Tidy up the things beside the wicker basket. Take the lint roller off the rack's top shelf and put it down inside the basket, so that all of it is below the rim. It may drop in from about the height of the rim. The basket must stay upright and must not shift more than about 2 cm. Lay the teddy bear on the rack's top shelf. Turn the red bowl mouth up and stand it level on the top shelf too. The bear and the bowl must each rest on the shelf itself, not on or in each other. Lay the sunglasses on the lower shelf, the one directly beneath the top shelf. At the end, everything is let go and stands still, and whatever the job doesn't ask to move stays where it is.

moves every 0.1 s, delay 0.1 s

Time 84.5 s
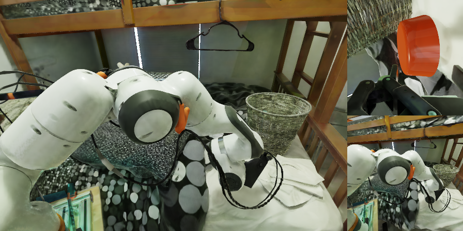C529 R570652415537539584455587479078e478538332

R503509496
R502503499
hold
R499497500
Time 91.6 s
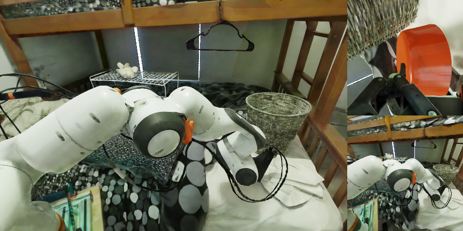C529 R578656425529541586459587472057e480550337

R486446482498497492490
R480435484497494486490
R473431488496491481490
R469431491496490478490
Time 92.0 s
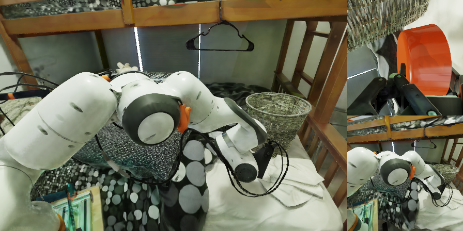C529 R574645420529542586468589467056e477538333

R467433492496490477490
R467435493496490476490
R468437494496490476490
R470437496497490476490
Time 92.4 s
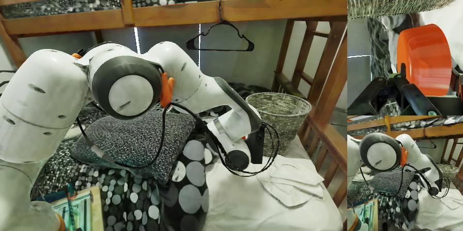C529 R564630418529542586494591458056e469522330

R472439499497490476490
R473440501498490475490
R474443505498490475490
R474445508499489475490
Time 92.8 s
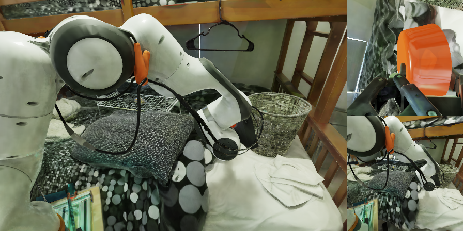C529 R554617417529540587522585453056e459510327

R475447512499489475490
R476448515499489475490
R476449518500489475490
R477449519500489475490
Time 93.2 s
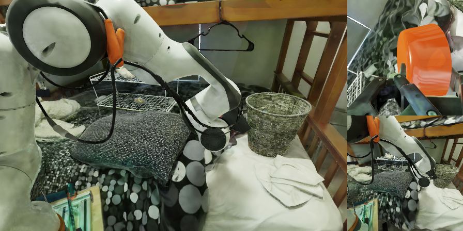C529 R544606419528538588549574453056e450502325

R477449519500489475490
R478449519500490475490
R478449519500490476490
R478449520500490476490
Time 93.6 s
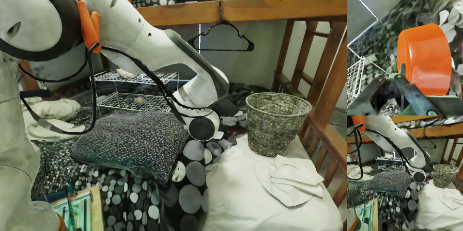C529 R535597423525536590571556458056e442497324

R478449520500490476490
R479449520500490475490
R479449520500490475490
R479450520500490476490
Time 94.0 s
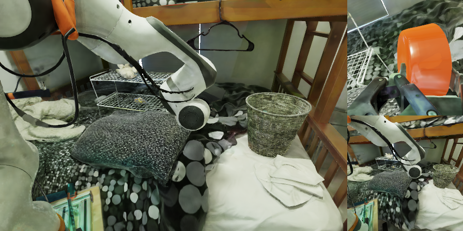C529 R526587428522533592588534466056e434493322

R479451520500490476490
R478452521500490476490
R478454522500490476490
R478455524500490476490
